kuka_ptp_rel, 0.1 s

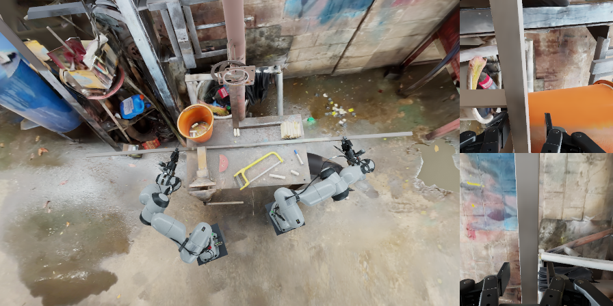R joints -85 77 3 -65 97 99 -54, 349 -1005 15, 100 -9 -1, -1 -1 -100, 49. L joints 38 65 -25 -98 -109 118 82, 740 299 22, 80 -60 0, -2 -2 100, 45. Camera 4 -6 1889, 29 -5 -96, -34 -94 -6

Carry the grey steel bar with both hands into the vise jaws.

R: PTP_REL {A1 0.00, A2 0.04, A3 0.04, A4 -0.04, A5 0.00, A6 0.23, A7 -0.06}
R: GRIP(8.4)
L: PTP_REL {A1 0.12, A2 0.03, A3 -0.09, A4 -0.10, A5 -0.06, A6 -0.05, A7 0.20}
L: GRIP(4.9)
